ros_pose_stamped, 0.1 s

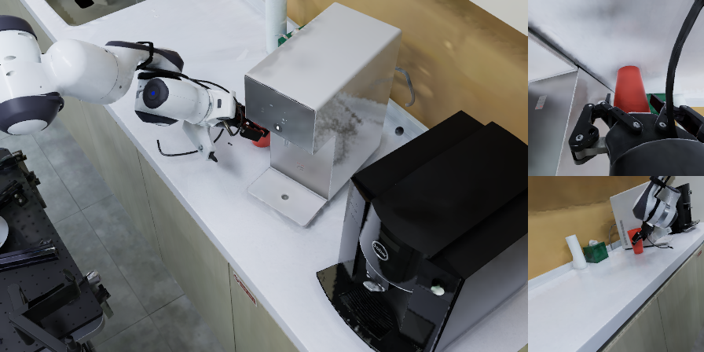R 714 -184 68, 76 -6 -64, 8 100 0, 84. Camera 79 -1126 1193, 37 53 -76, 82 -57 0
pose: {position: {x: 0.7142, y: -0.1844, z: 0.0684}, orientation: {x: 0.038, y: 0.905, z: -0.016, w: 0.423}}
gripper: {position: 0.0836}

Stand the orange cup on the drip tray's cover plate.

pose: {position: {x: 0.7183, y: -0.1873, z: 0.0594}, orientation: {x: 0.037, y: 0.906, z: -0.017, w: 0.421}}
gripper: {position: 0.0838}
